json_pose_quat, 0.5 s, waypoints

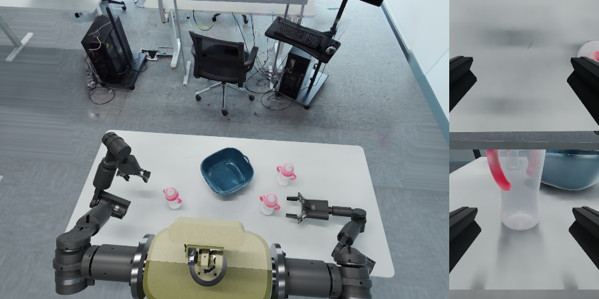R 367 -331 63, 10 97 -22, 100 -10 1, 78. L 406 412 184, -3 -2 -100, -1 -100 2, 78. Camera -80 -42 1289, 53 3 -85, 7 -100 1
{"right": {"position": [0.367, -0.331, 0.063], "rotation": [0.418, -0.576, -0.526, -0.466], "gripper": 0.078}, "left": {"position": [0.406, 0.412, 0.184], "rotation": [0.008, 1.000, -0.006, -0.013], "gripper": 0.078}}

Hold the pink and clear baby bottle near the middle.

{"right": {"position": [0.365, -0.315, 0.059], "rotation": [0.419, -0.578, -0.525, -0.464]}}
